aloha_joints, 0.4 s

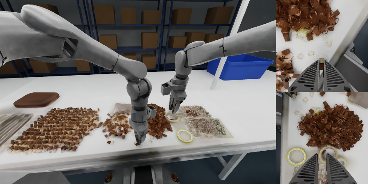R joints 28 -40 -126 -98 30 -36 57, 310 -190 120, 12 0 -99, 97 20 11, 27. L joints -22 14 126 -95 -137 54 26, 153 19 30, 0 0 -100, -80 -59 0, 12. Base. Camera -237 26 577, 86 0 -51, 0 -100 0
[-0.392, 0.240, 2.196, -1.657, -2.399, 0.942, 0.462, 0.10, 0.493, -0.703, -2.192, -1.717, 0.522, -0.620, 0.996, 0.22, 0.000, 0.000, 0.000]

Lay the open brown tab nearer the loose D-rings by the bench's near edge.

[-0.373, 0.209, 2.203, -1.619, -2.461, 0.915, 0.500, 0.07, 0.493, -0.703, -2.192, -1.717, 0.522, -0.620, 0.996, 0.24, 0.000, 0.000, 0.000]
